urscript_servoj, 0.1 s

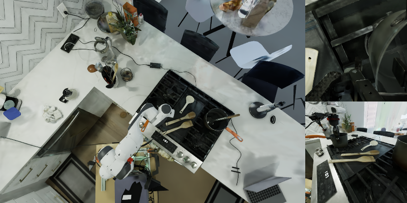R joints -25 -5 -22 -123 6 120 13, 378 -369 120, 7 7 -99, 89 45 10, 43. Camera 155 -284 1491, 24 -2 -97, -7 -100 0
servoj([-0.4311, -0.0795, -0.3847, -2.1416, 0.1077, 2.0871, 0.2200])
rq_move(124)

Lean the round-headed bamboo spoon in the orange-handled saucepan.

servoj([-0.4319, -0.0831, -0.3857, -2.1227, 0.1035, 2.0576, 0.2193])
rq_move(126)
